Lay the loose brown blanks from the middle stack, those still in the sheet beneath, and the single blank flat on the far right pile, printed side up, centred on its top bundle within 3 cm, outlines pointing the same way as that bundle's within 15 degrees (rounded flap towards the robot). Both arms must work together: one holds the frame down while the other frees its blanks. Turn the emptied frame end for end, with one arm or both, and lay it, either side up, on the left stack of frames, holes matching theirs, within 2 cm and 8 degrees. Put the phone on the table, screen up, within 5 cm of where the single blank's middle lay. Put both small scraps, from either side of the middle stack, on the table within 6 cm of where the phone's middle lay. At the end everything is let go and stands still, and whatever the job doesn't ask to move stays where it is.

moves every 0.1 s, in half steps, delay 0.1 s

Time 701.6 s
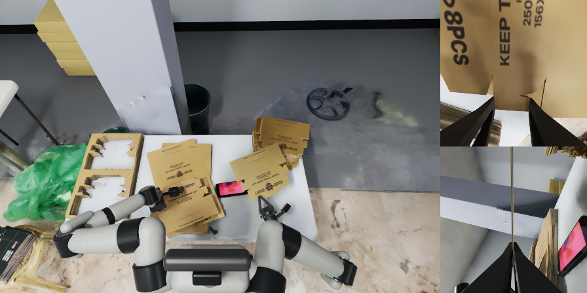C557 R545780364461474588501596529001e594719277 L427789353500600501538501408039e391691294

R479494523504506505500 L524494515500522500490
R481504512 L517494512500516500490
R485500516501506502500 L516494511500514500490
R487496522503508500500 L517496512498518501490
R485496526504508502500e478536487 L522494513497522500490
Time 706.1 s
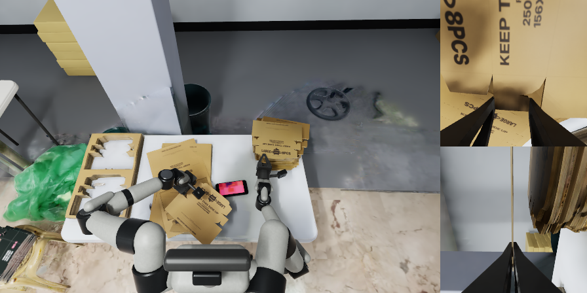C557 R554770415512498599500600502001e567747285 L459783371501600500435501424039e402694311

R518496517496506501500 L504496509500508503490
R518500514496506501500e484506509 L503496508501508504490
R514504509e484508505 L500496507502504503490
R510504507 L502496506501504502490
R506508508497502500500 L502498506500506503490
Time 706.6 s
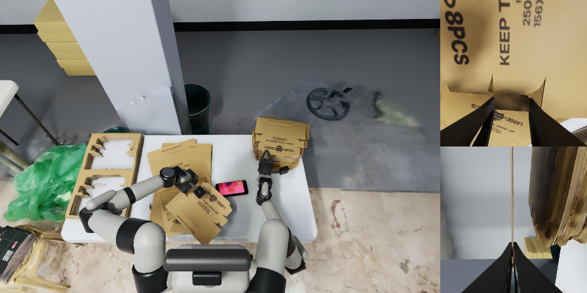C557 R557769418516501599499600500001e565747288 L461782373501600500431500427039e403694312

R510506510 L503496508500506503490
R511500512497504500500 L502496506501506502490
R510500510 L502496506501506502490
R512502509497504500500 L500498507502506503490
R514504509 L502496509502506503490
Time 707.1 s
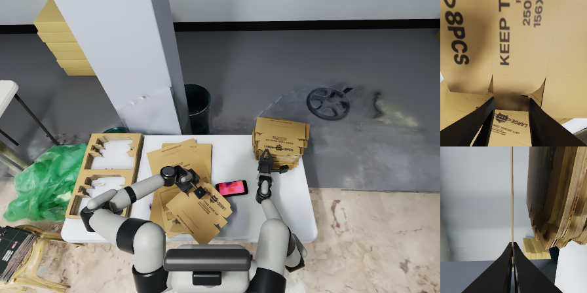C557 R557769420517503599499600498001e564746290 L462782373501600499428500431039e403694313

R514504509496504501500 L503496508501506502490
R514502509 L502496509500506503490
R513500510497504500500 L502496509
R514504509e486504508 L502496509501504504490
R514504509496504501500e485506506 L500496507502506503490
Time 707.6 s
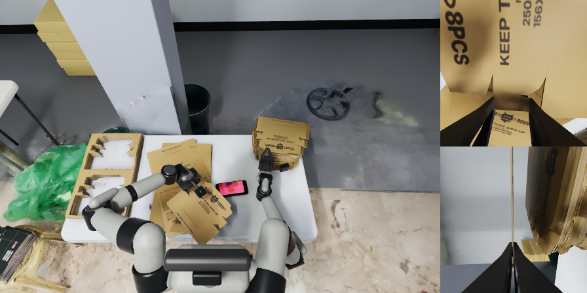C557 R559769422518505598499600496001e564746292 L464782374501600499425501434039e404695314

R509504506 L499498506
R504508502 L496498505
R504506502 L496498505
R504506502 L496498505
R504502502 L496498505
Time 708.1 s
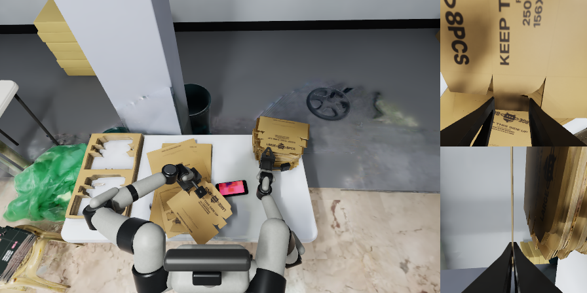C557 R560769423520506598498600494001e562746293 L464782375501600500423501436039e405695315

hold
R503502500
R503504500
hold
hold
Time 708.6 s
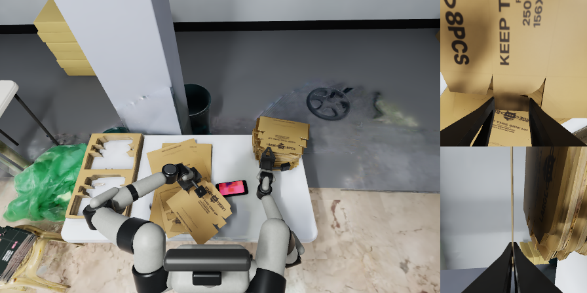C557 R561770423520506598498600494001e562746294 L464781375500600500423500436039e405695315

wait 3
R504506509500502500500 L508498504500508500490
R509512518497504500500 L516496508500516500490
R509512523 L521496512499518498490
R507504522500502500500 L517496510499514498490
R506510518 L514496509500514500490
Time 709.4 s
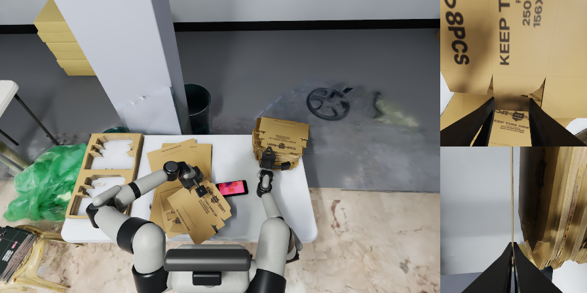C557 R562773426522509597499600491001e560746297 L467781377500600500417500444039e407696317

R505518516 L517496510500516500490
R503522518 L521494512500518500490
R503520518 L520494510500516500490
R501506512491498504520 L521496512500518500490
R500500503482496506520 L524496515500522500490
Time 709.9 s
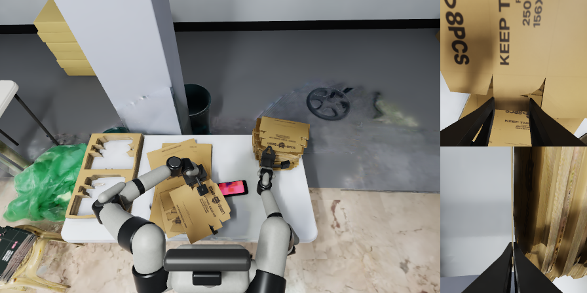C557 R563778430522510597499599490003e558744302 L471780379500600499410500456039e410697320

R498494501482496506514 L522494513500522500490
R498494501481496504500 L527492513502522499490
R497496500478494504500 L526494515502522499490
R498494501482494503500 L525496514500520500490
R493494500482494503500 L527494513500520500490
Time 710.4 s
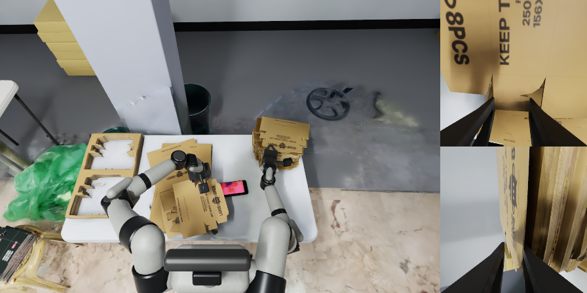C557 R565778431519529594495596472019e562741304 L476779383500600500403500474039e416698324

R490500500479494506500 L527492513500524500490
R490498500481494504500 L525494514499522498490
R490494490491494502500 L521494512500516497490
R489500476500492500500 L520496510502514499490
R487510465503492500500 L520496510500516497490
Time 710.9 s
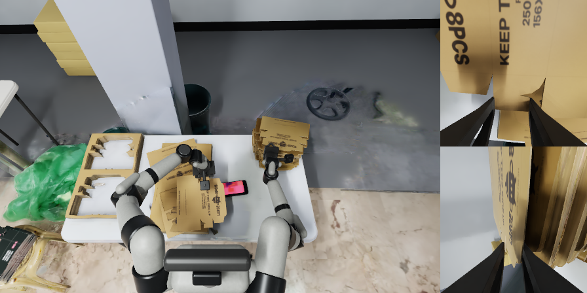C557 R564776431515540591494592461019e565738305 L481778386499600500400499491039e423698329

R490518460501494502500 L523494511500516497490
R491512472e524500475 L519496506500510497490
R492506476504494499500e524498475 L521496504500510497490
R493502473509494498500 L520496507500514497490
R490502470509492498500 L523494511499516496490
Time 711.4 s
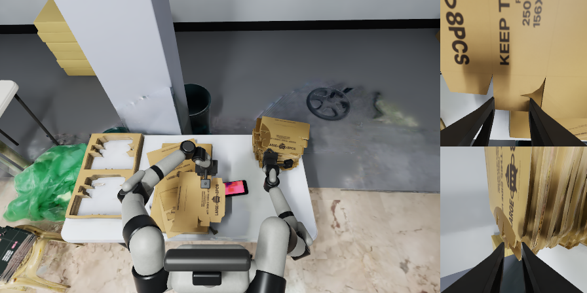C557 R562777424510538592496593462019e569740298 L484777388498600500400498503039e428699331

R491514464507492500500 L524494509499516496490
R499508476504496499500 L519496506500510497490e519510506
R498502477507496500521 L519496506500510497490
R495498476510494500521 L516498505499512498490
R495500476510494500512 L516504501497512500490
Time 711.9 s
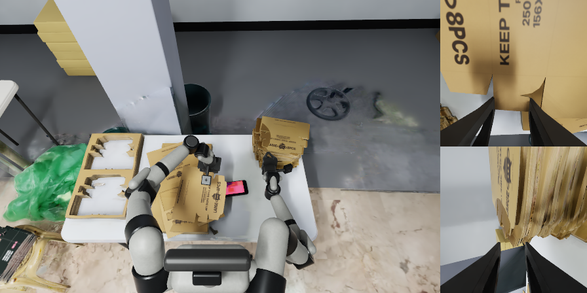C557 R560778418505531595499595469033e572742291 L487775391499600501401499514039e433699334

R497506475507494500500 L520500503498510497490
R494500479508494501500 L520498503499510496490
R496498481508496501500 L518498501499510496490
R496500488 L512500499498506497490
R494500489503496500500 L512502499498504497490
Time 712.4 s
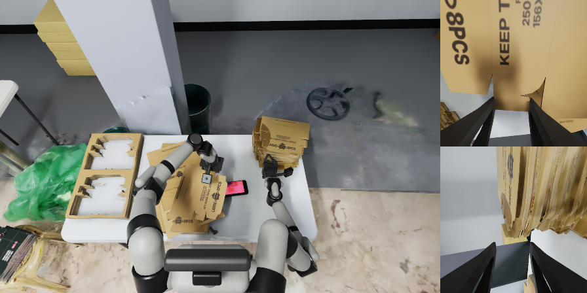C557 R559778414502525597500597475039e573742286 L490775392498600501403498522039e438700335

R494494489e494510482 L512502499499506498490
R498492487506496501500e492512479 L513500500499506496490
R495498486 L514500499499506496490
R488500487502496503500 L510500500
R493492490 L510500497498506497490
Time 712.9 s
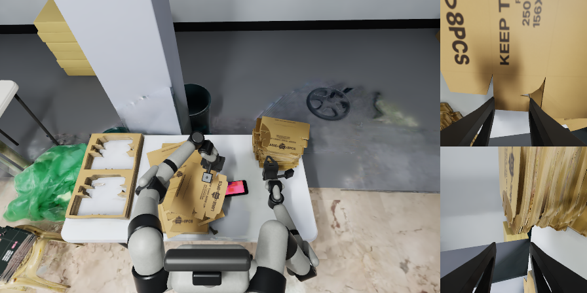C557 R559777411499523597500597477039e573744282 L491775393498600501404498527039e441700336

R496490491506498501500 L512500499498506497490
R497492490504496499500 L512502499498506497490
R496496488504496499500 L513500498498506497490
R497494490e495508484 L513500498
R496494488504496502500e492510483 L512500499500504497490
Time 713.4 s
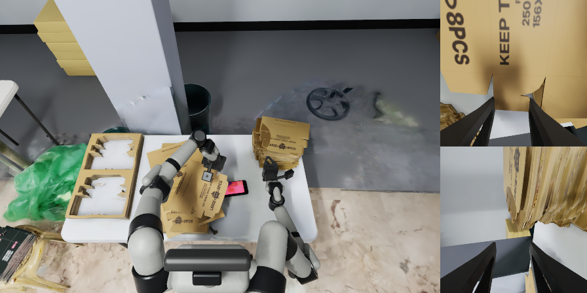C557 R558776410497520598501598480039e573744280 L492775394498600501405498531039e444700337

R493494488 L512500499499506496490
R492498489504498502500 L509500498498506497490e514486505
R494498495 L512500496e511484504
R498498497 L504500499
R498498497 L507496502
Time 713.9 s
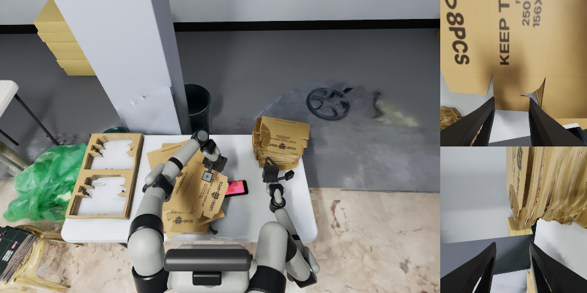C557 R558775408495518598501598482039e572745278 L493775394498600500406499535039e447698338

L506498501
R496498498 L506498501
hold
hold
hold
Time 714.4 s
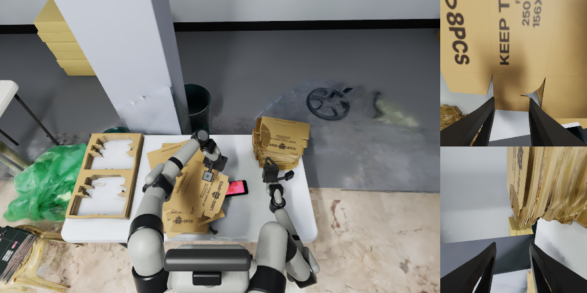C557 R558775408495517598501599483039e572745278 L494775394499600500406499535039e447698338

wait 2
R481500477501488502511
R462500456504478502511
R460508443501474502506
R461512441500474503500
R461504444502474503500e505498456
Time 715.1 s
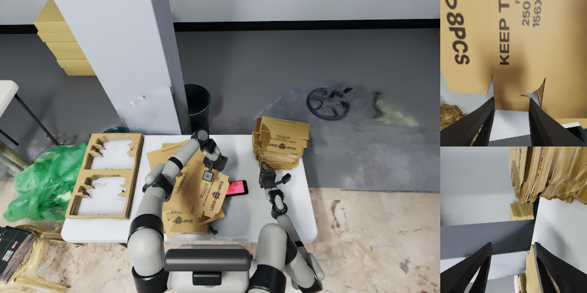C557 R550774399480514597502599486049e575744271 L494775394500600500406500535039e447698338

R459502445504474502500e499500458
R458506444504476502500
R455506443502474503500
R461504444503474500500
R461502444503474500500e505492474
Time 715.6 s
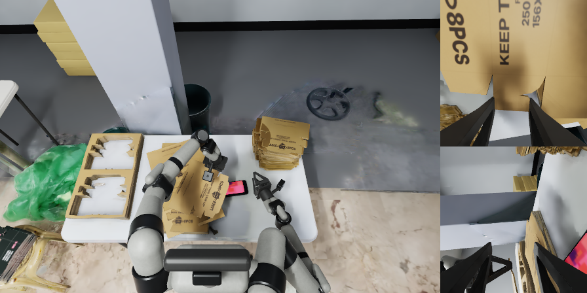C557 R538774385458510590502599490049e578742262 L494775394500600500406500535039e447698338

R458504444504474502500e501496474
R459506445504474502500
R458504444504474502500
R459500445503474500500
R457502445503474500500
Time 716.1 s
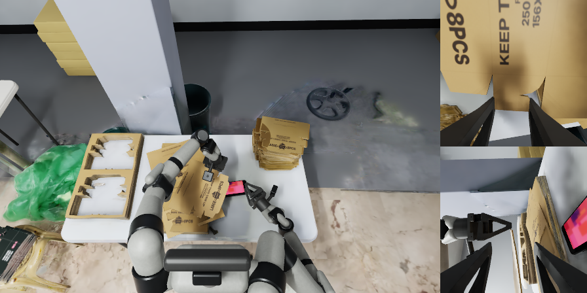C557 R527774371438505578501600495049e580739257 L494775394500600500406500535039e447698338

R459502445504472502500
R459502445504472502500
R458504444503474500500e508492497
R456504451503476500500e504496499
R452504459502478503500
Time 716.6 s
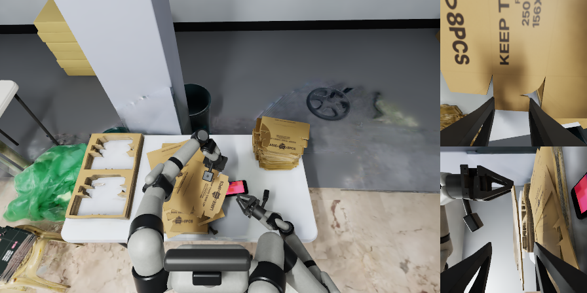C557 R518774359423501563501600499049e583736256 L494775394500600500406500535039e447698338

R454502485501486502500
R458500511500494500500
R463498527
R470504530
R475504526
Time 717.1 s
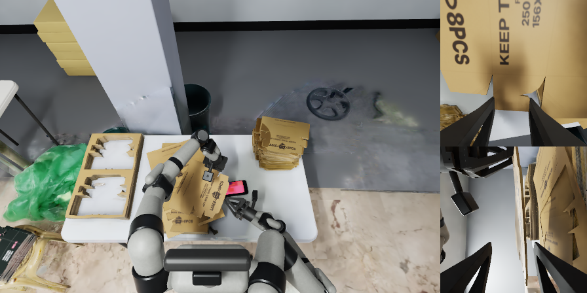C557 R504774355415499553499600500049e581739259 L494775394500600500406500535039e447698338

R489504518
R492504516
R491508514
R488506514
R491506514
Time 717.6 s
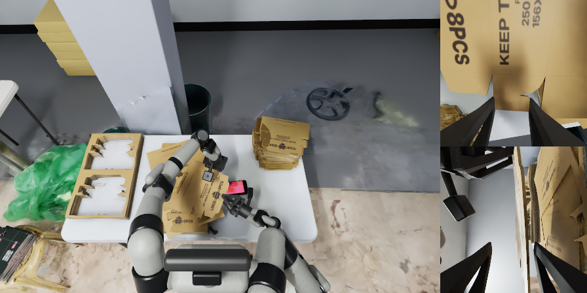C557 R500773358415499553499600500049e578742262 L494775394500600500406500535039e447698338

R492506513
R492506513
R492506513
R493506510
R498506507499502498460
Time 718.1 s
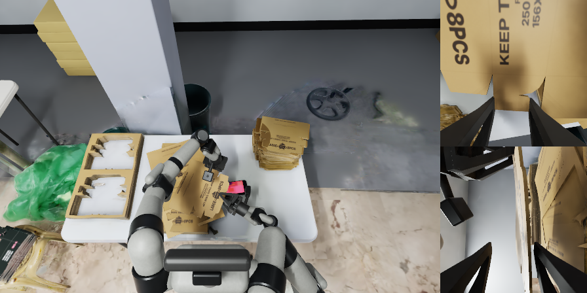C557 R497773360416499553499600501049e576743264 L494775394500600500406500535039e447698338

R501508504499500498460
R502508506499500498466
R499498506500500500486
R499494506 L497504500
R500496503 L497504500
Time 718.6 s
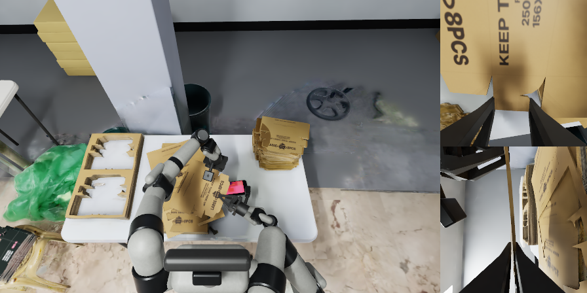C557 R498775361416501554501600500003e576743264 L494774394500600500406500534039e447698338

R500496503
hold
hold
hold
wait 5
L499500498500500500514
